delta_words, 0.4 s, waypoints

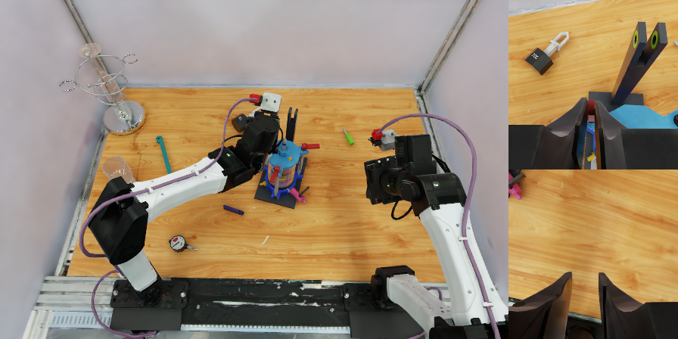R 284 761 377, -14 82 56, 97 0 24, 26. L 25 737 549, 24 34 91, 97 0 -25, 5. Camera 962, -2 86 50, 100 2 0

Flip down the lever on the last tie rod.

R right 0 tipaway 0 close 1 L right 3 up 4 near 5 tipnear 6 cw 20 tipright 15 close 5
